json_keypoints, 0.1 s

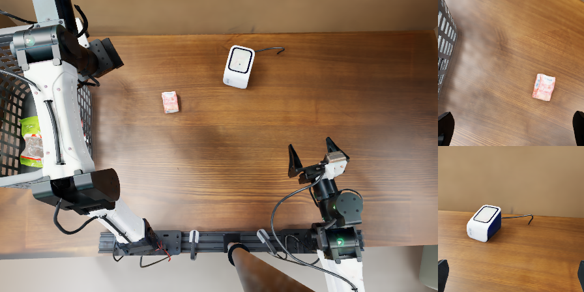R 244 -212 192, 98 18 -4, 18 -98 -3, 104. L 422 329 297, 43 7 -90, 41 -90 13, 90. Camera 26 33 893, 30 0 -95, -1 -100 0
{"right": {"points": [126.6, -234.3, 196.7, 233.2, -151.4, 194.0, 255.8, -273.1, 190.6]}, "left": {"points": [369.7, 320.3, 404.9, 444.3, 279.2, 304.2, 399.2, 378.2, 290.0]}}

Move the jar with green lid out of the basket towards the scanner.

{"right": {"points": [126.6, -234.3, 196.7, 233.2, -151.4, 194.1, 255.8, -273.1, 190.7]}, "left": {"points": [337.8, 353.7, 443.1, 426.0, 321.5, 350.4, 374.0, 416.4, 332.8]}}
